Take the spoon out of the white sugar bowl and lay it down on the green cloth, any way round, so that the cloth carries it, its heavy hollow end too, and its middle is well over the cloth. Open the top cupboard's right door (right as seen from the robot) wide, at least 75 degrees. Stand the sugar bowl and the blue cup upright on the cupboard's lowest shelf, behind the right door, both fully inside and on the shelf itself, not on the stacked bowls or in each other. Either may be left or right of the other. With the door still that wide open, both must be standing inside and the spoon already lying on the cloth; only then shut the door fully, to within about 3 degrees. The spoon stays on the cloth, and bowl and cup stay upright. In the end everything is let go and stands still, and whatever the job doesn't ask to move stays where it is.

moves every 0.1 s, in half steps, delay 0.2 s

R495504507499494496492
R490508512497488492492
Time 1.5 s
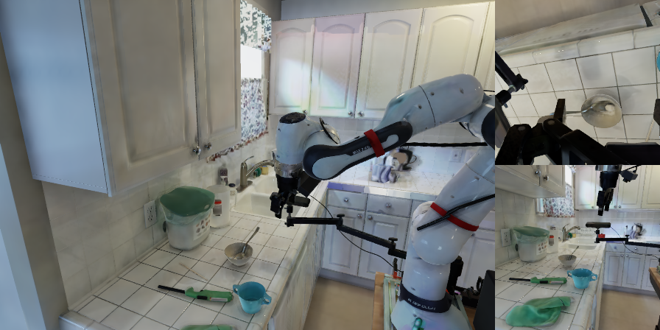C515 R534599473502594534440528425087e645512415

R475526534493476483487
R463538552493466477494
R453562576492460471488
R448572587492456471493
R449580591492454471485
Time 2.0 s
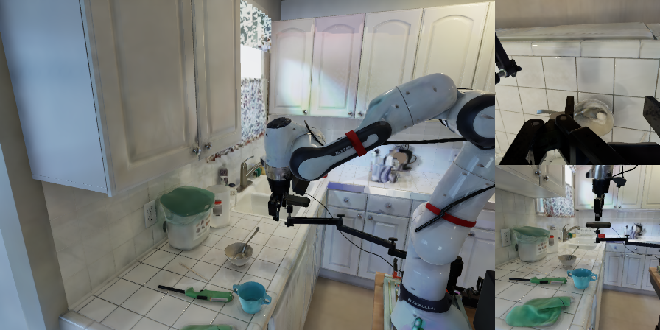C515 R529605480509595531462532413072e634511423

R446578589492454471490
R447566579494454471485
R446556571493454469492
R448542560493454469486
R449536554493454469493
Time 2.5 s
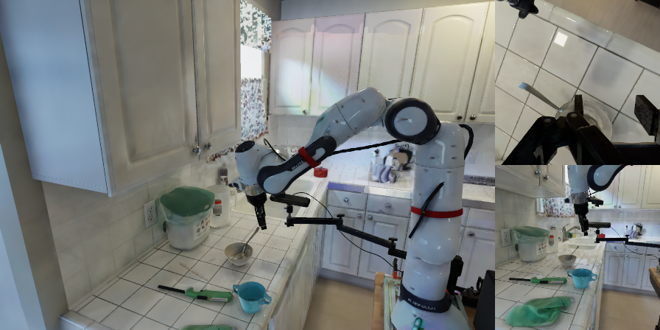C515 R517626501522593530510529405053e606517442

R448532548495454468487
R450532546495454468493
R452534546493456469495
R455534549493456469500
R468538545496464476500
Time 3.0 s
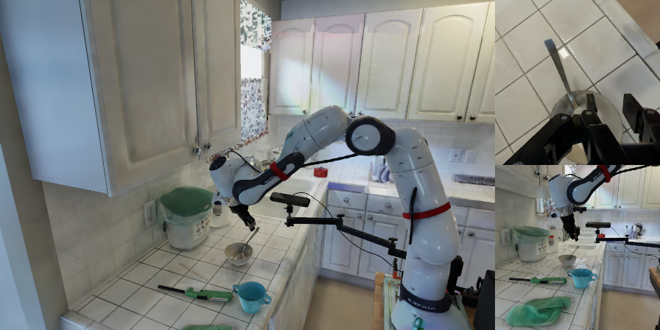C515 R504636514533587537556513418034e587530453

R482542539497474482500
R500530526499486490500
R501516518
R501504506
hold
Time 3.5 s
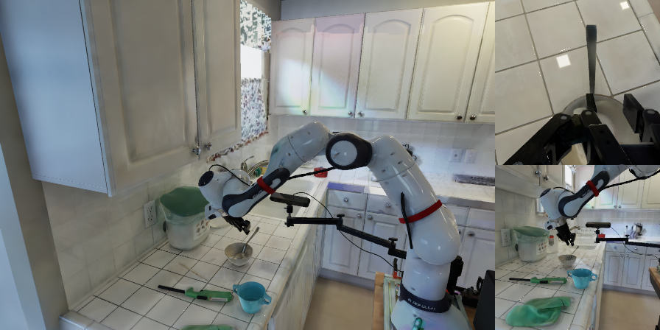C515 R499646524538582543575500434035e577541459

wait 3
R503508506
R508514511
R514534524500496500500
R517550534
R520556538
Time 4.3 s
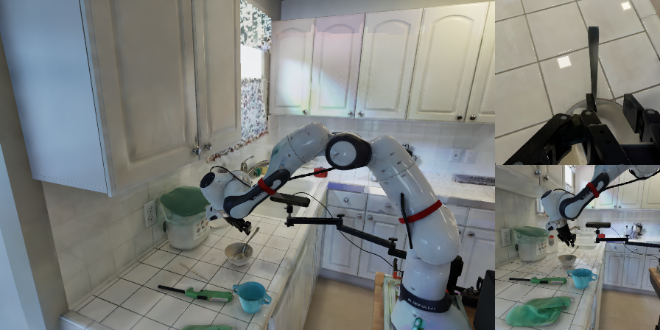C515 R501648525538582543576500435035e577542460

R519552534500498500500
R513536522
R513532516
R506520511
R503514508
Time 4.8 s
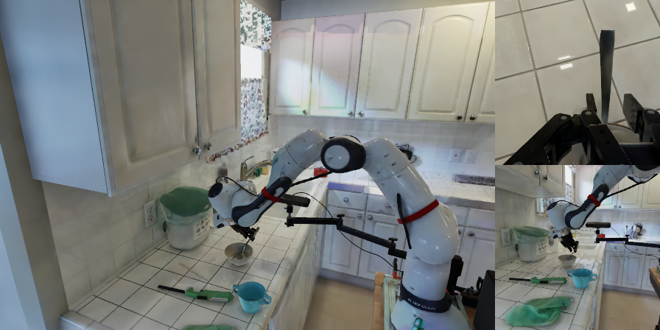C515 R506660533537582544577499436035e577545464

R500506502500500502465
R500502502500500502465
R500500502500500500468
R500498500500500500478
R500498498500500500487
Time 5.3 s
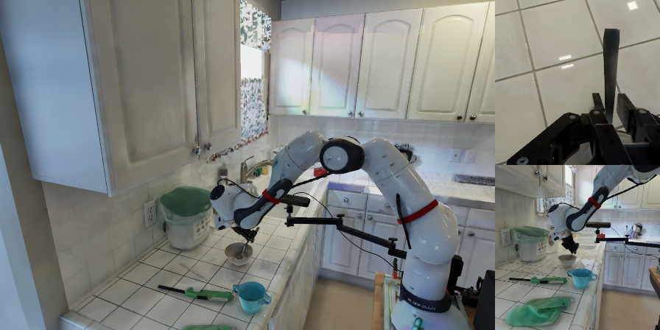C515 R506663534536582544577500437018e577546465

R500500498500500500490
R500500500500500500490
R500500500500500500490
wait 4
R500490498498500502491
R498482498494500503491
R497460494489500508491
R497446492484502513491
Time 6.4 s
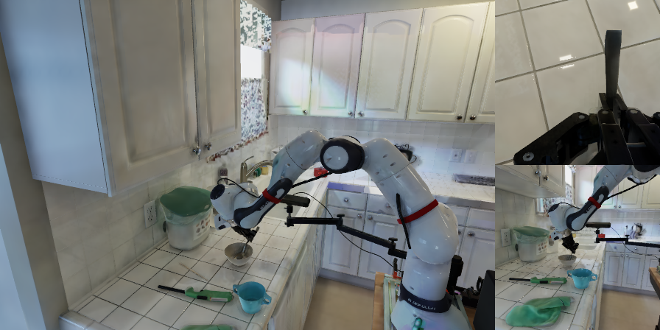C515 R506661534536583544577500437009e578545465

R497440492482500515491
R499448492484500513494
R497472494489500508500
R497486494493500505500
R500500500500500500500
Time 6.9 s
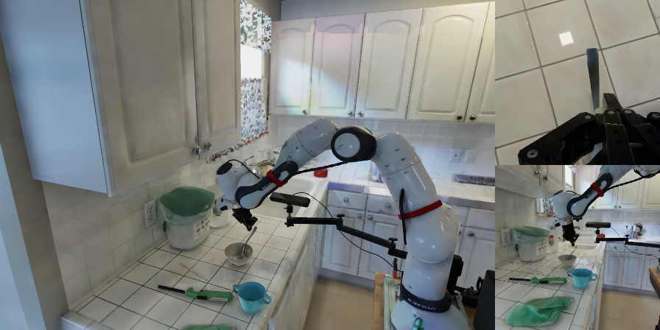C515 R505648533527590533577500436000e585537465

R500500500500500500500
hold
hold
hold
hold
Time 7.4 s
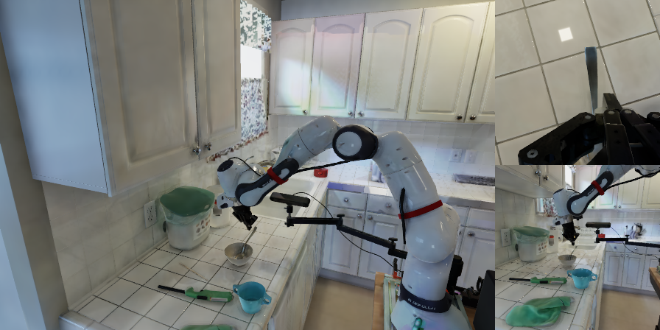C515 R505647533526591532577500436000e586536465

R498504498502498498514
R496510499505496495505
R491522495513490492516
R487530494517488489508
R490536498517488489521
R493536505515490490513
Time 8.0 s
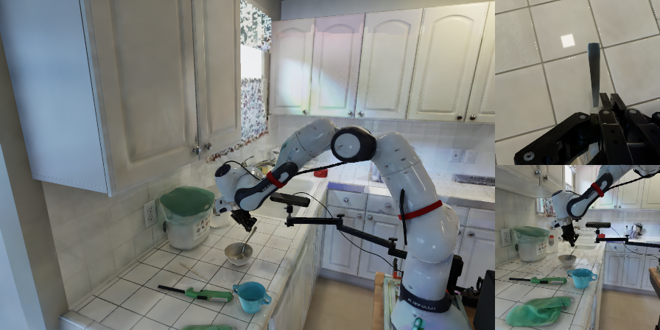C515 R504650532528588538580500440012e583538464

R502536516511494492513
R505538518508496497505
R509532521
R509526519
R506518511
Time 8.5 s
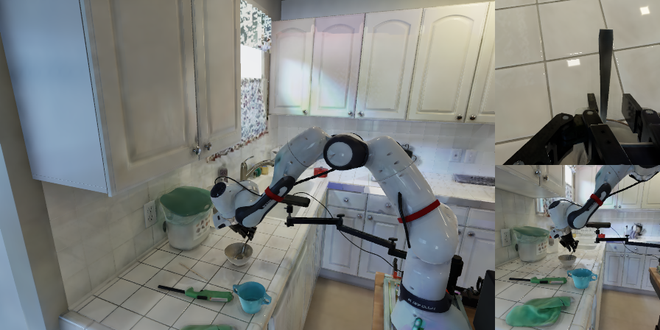C515 R504659533531582548584500445032e578543463

R503512508
R501506504500500500468
R501502504500500500468
R498500500500500500471
R498502500500500500481
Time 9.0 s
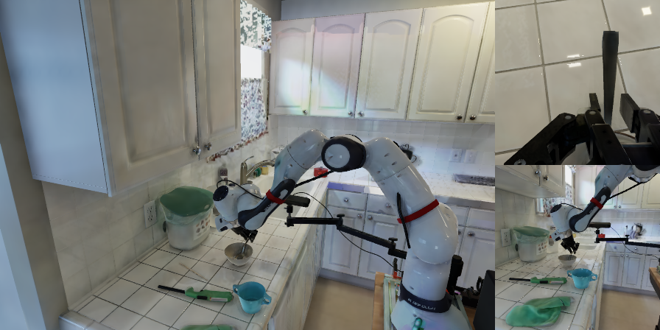C515 R505663536531582548584500446024e578544465

R500502500500500500490
R500502500500500500491
R500500500500500500491
hold
hold
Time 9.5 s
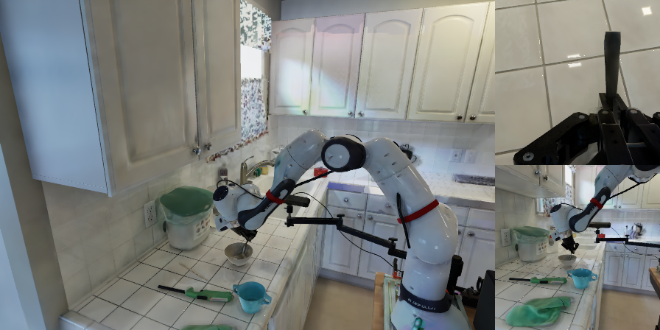C515 R505663536531582548584500446009e578544465

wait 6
R500492498498500500491
R500482498494500503491
R497458494487500508491
R497440492481500511491
R499438490481500511491
R501448490483500511491
R501468492489500508491
R501478496493500505491
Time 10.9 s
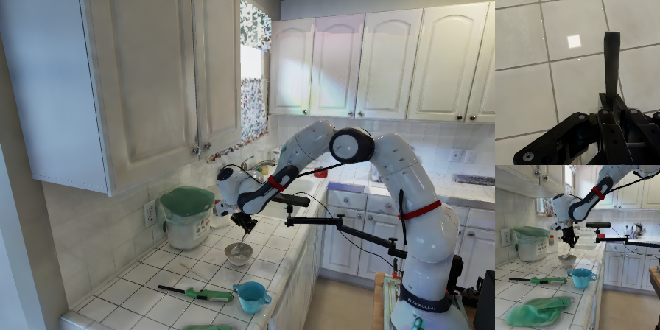C515 R503651535524589537584500445009e584538465

R501492496
R499498496
hold
hold
hold
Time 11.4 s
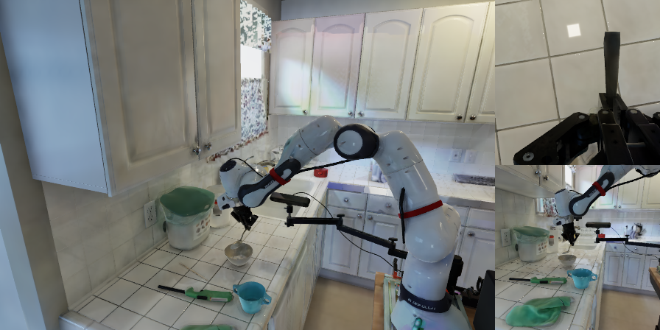C515 R503648534522592533584500445009e587536465

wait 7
R499492494
R499486490500504500491
R492484457500516500491
R485490427498526500491
R476502390498536502491
R474510379498544502491
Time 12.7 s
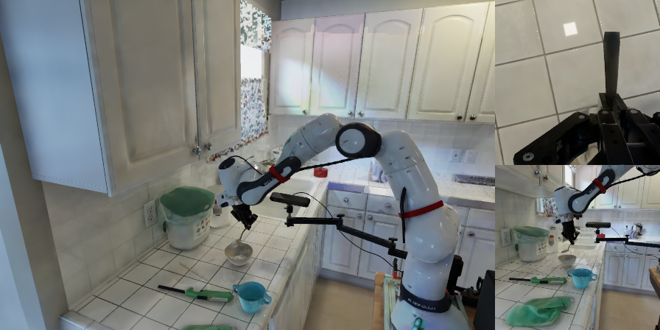C515 R503645528524592531579500439009e587535463

R475520374498546502491
R473526375498546502491
R472528379498544502491
R474526380496544503491
R472514377498546502491
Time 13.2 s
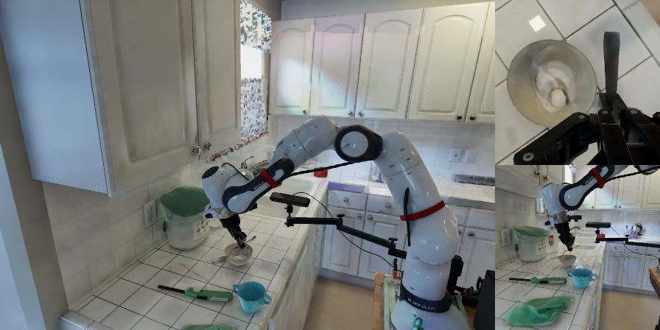C515 R496649496531593518549500413009e581536456

R473504375500546502491
R471498373502546500491
R471502373500546500491
R472508377500546502491
R472510377500546502491
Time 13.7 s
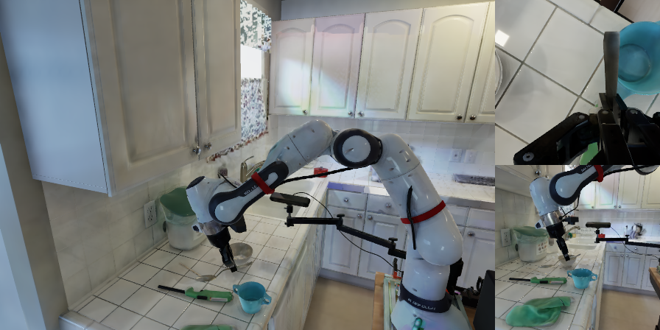C515 R490651462534594503509500400009e576538449

R473514373500546502491
R471518373500546500491
R473528387500542502491
R473534399500538502491
R481544428502526502491
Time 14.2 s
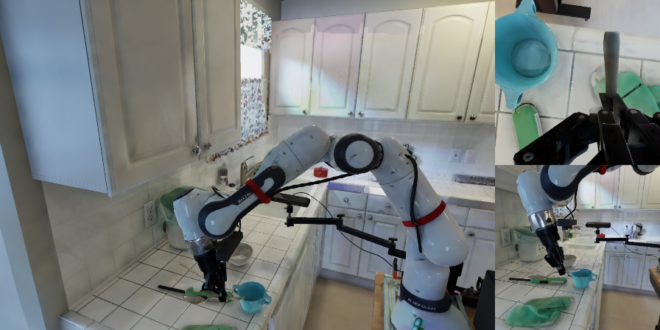C515 R483654429531594489468500405009e572540442

R486550449502518500491
R491550477500510500491
R493544493
R496532503
R496522501
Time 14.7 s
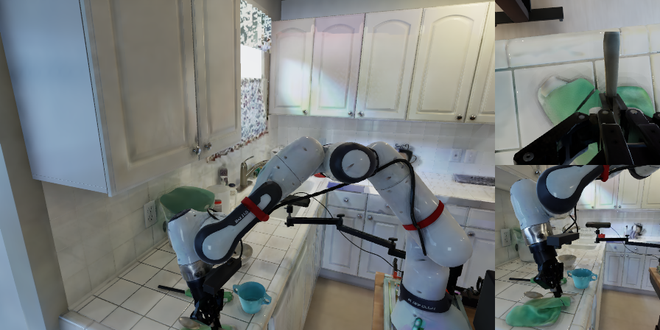C515 R480665414529594484451500413009e567545438

R496514501
R496510501
R496506503
R496504503
R496504503
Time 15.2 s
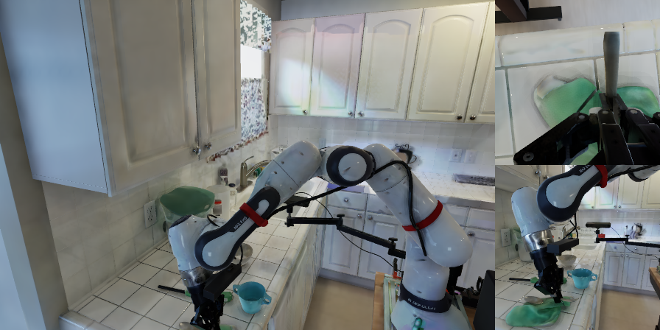C515 R480669414528594483451499413009e566548439

R498504502
hold
hold
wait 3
R500500500502502500519
R500500500502502500519
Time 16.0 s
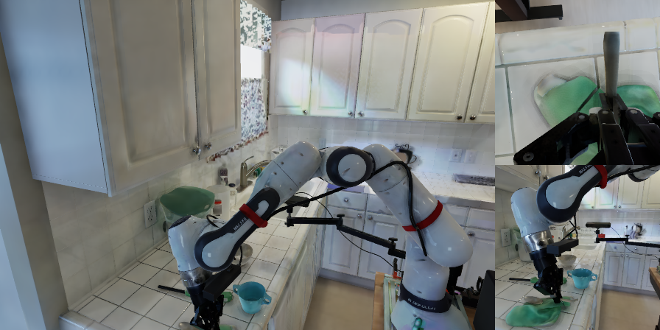C515 R480669414528595484451500413009e566548438

R500498498500500500518
R500498500500500500510
R500492502
R500486502
R498464500500500500505
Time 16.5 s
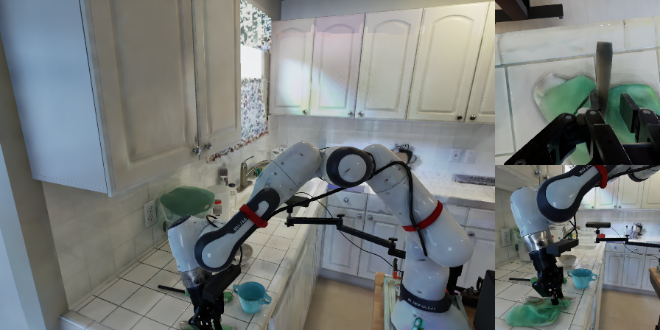C515 R479669414528595484450500413028e566547438

R500448500500500500505
R507438495498500500507
R515440494
R517460493500500498506
R513474494
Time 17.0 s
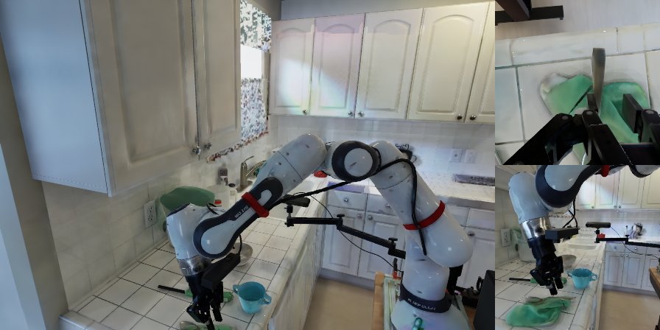C515 R479659414528595484451500413035e569543438

R505490495
R502496498
hold
hold
hold
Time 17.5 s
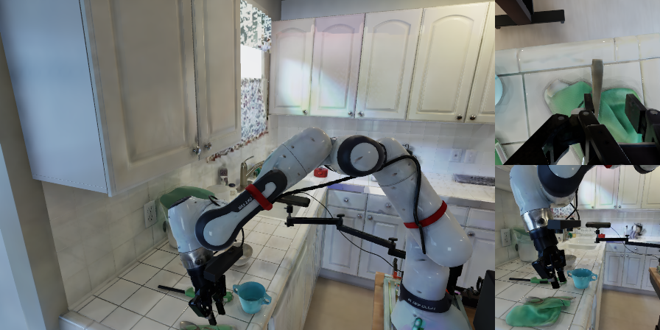C515 R481654414528595485451501413039e572540437

R502490500
R502480502498502502500
R503452522495506509500
R506430542494512513500
R509412572489518524505
R508408582486524530505
R506412594483528535505
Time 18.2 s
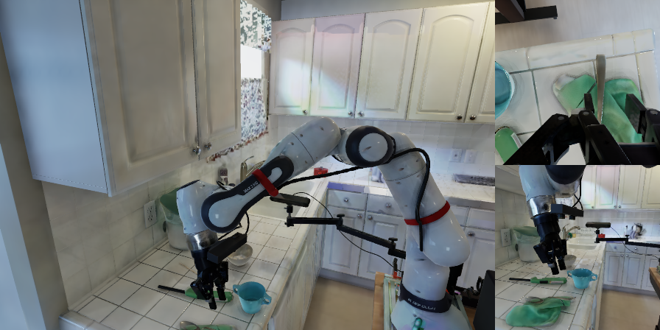C515 R481643420520596480445494417039e579533439

R504414592483528535500
R495410586484528539500
R494406582484530543500
R502400581486532543500
R510402581488534542500
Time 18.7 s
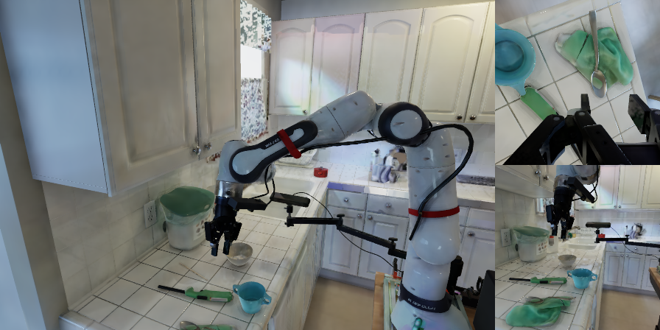C515 R480618444482592466432463436045e602518439

R514402581490534542505
R516402581490536542505
R518402582490536542505
R517402584492536542500
R517402584492536542500
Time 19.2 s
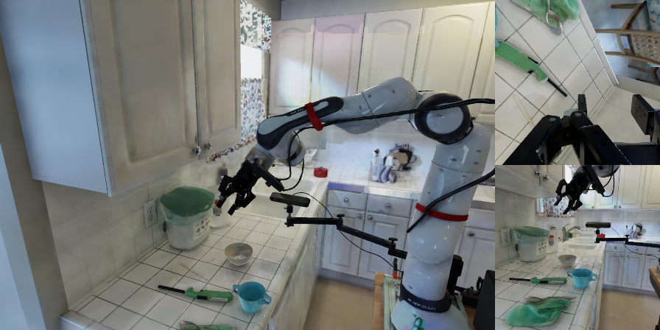C515 R483591466439574471436432464050e622511430

R516402583490536542500
R515400585490536542500
R511402587492536540500
R503404587494536539500
R497404587494534539500
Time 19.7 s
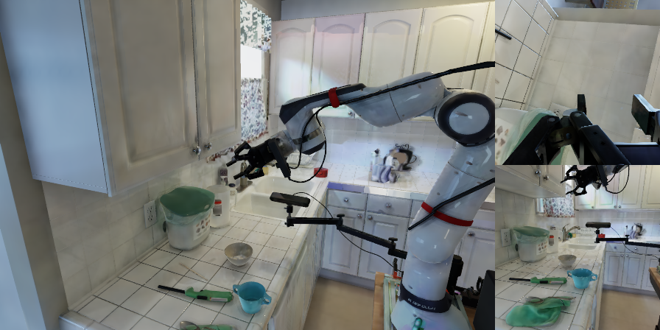C515 R487565490410543492458410490052e632510424

R484430571494526529500
R474452554495518521500
R472482530497510509500
R478492515501504504500
R490500501
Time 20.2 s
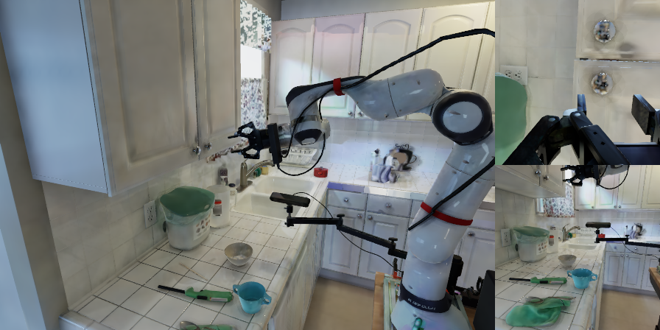C515 R485546507403518513482402503052e631510426

R496500503
hold
hold
hold
hold
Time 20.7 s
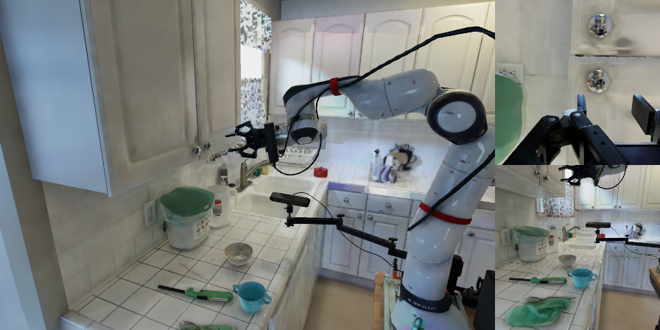C515 R483546508403518514483402503052e629510428

R488502502
R478504503
R456510506
R442512507
R436512507
R441512509
R455506509
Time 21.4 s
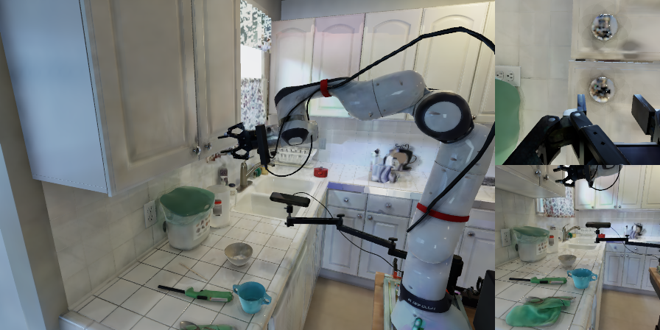C515 R474548509402518513483402503052e623511432

R463504508
R476502504
R484502500
R494502499500502500460
R498500500500502500460
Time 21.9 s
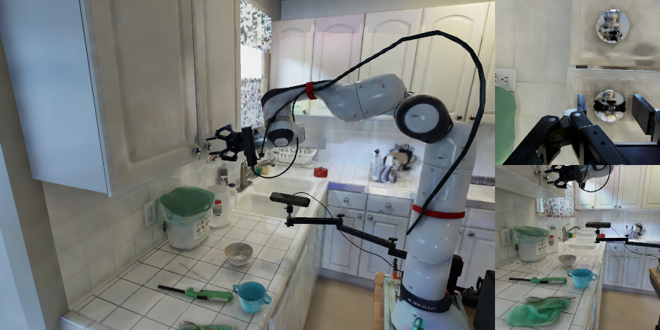C515 R464549511402518513483402503052e615513438

R500500500500500500460
R500500500500500500461
R500500500500500500468
R500500500500500500468
R500500500500500500468
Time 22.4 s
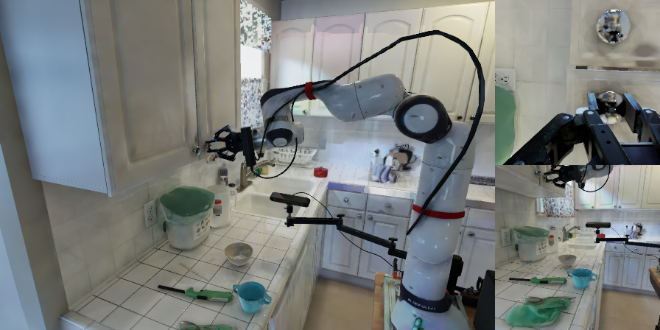C515 R464549511403518514483402503032e615513438

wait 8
R506500497
R513500494
R532500487500496500490
R550500482500494500490
R574500479500492500490
R586500477500492500490
R602500481500490500490
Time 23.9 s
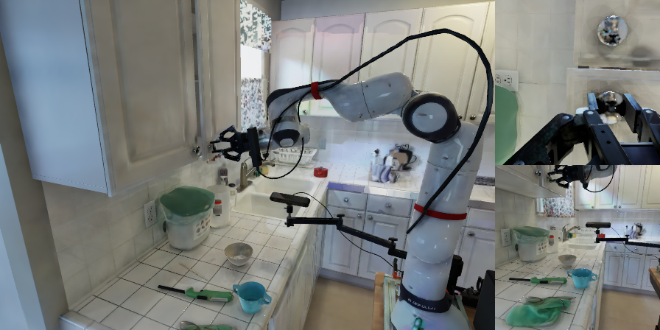C515 R470549509402517512483402502032e620512434

R609500484500488500490
R614500493498488500490
R613500499498488500490
R612500508500488500490
R609500514500488500490
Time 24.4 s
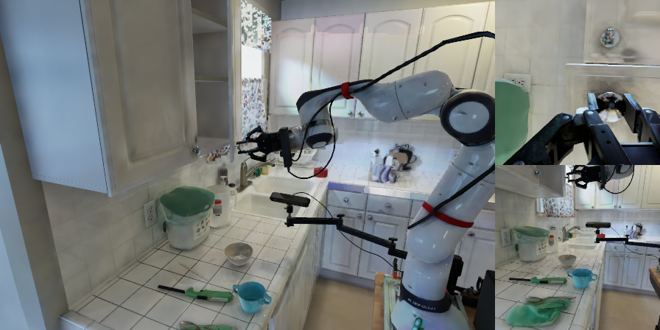C515 R496549505402517503483401500032e637511423

R608500522500488500490
R607500527498490498490
R606500535498490498490
R603500541500490500490
R598500548500488500490
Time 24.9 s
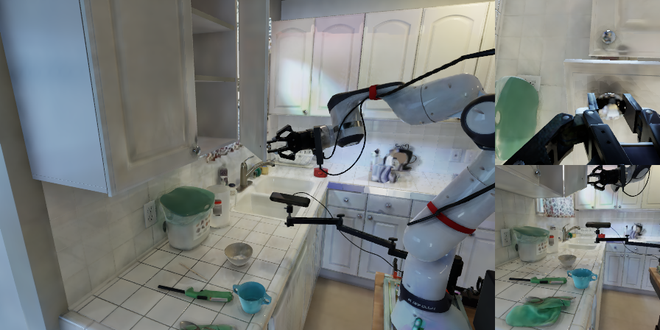C515 R523549510402517493483402499032e648513417

R592500551500488500490
R587500558500486498490
R584500564500488500490
R581500571500488500490
R578500575500488500490
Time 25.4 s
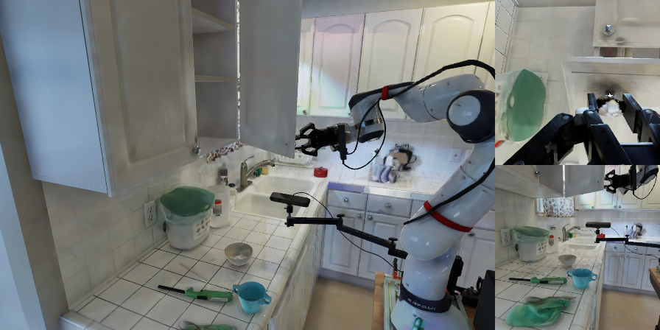C515 R547549524403517484483402497032e647512423

R571500581500486498490
R567500585500488498490
R557500583500490500490
R546500578498490500490
R534500564498490500490
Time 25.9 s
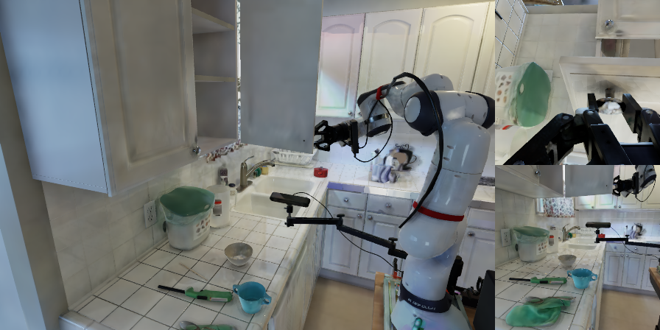C515 R566549543405518474483402495032e637512444

R526500555500492500490
R515500536
R509500523
R503502510
R501502504
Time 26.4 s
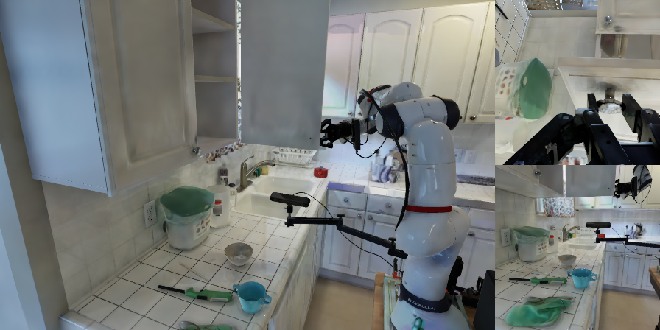C515 R573549557407517468484401494032e628518463

hold
hold
R500500502498500498519
R500500502498500498519
R498500502500500500519
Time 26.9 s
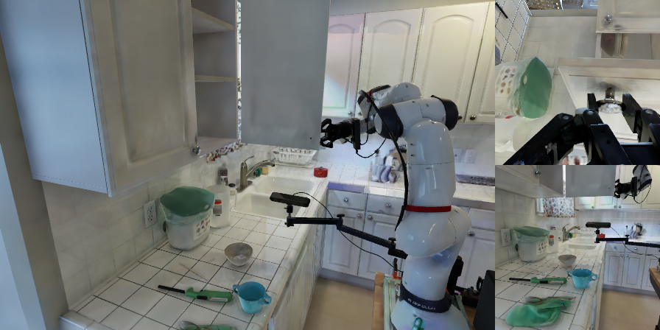C515 R573549557407517468484401494032e628518464

R500498498502500502512
R510494501
R521494505
R548490509
R565490513502502500500
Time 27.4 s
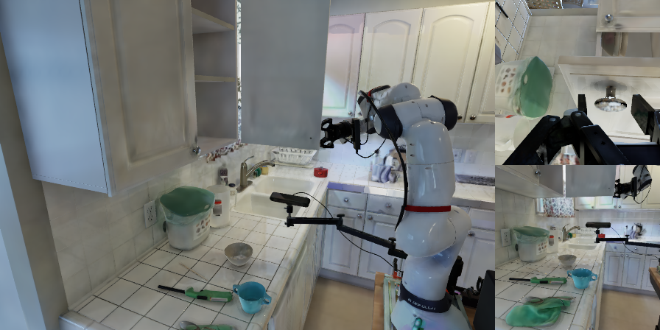C515 R574549558407517469484402494050e628518463

R567490488508512499500
R559492459514520498500
R534498418521528495500
R520502400525532492500
R484508393527532488493
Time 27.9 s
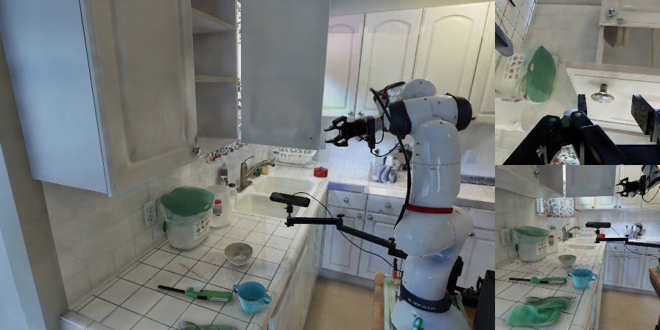C515 R589547555404520480482402489050e635516454

R460508395526528486493
R449510413522524485492
R453512428518520485500
R471508454513512490500
R481504470507508495500
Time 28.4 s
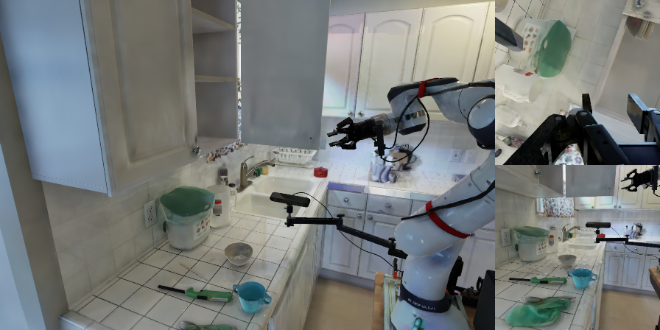C515 R584547531405531509468409474041e655517407

R495504491
R497502496
R500500498
hold
hold
